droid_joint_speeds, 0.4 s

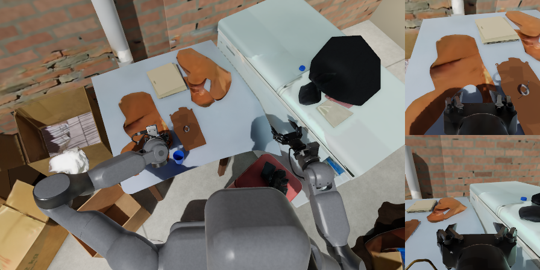R joints -78 45 50 119 46 -34 -8, 540 -328 201, 92 25 -29, 26 -96 1, 88. L joints -25 -34 75 -112 -128 4 -64, 563 247 75, 62 13 -77, 22 -97 1, 66. Camera 8 52 1175, 45 -3 -89, -4 -100 1

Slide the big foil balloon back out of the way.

[0.00, 0.00, 0.00, 0.00, 0.00, 0.00, 0.00, 0.00, 0.04, 0.26, 0.04, -0.12, 0.09, -0.11, 0.02, 0.17]
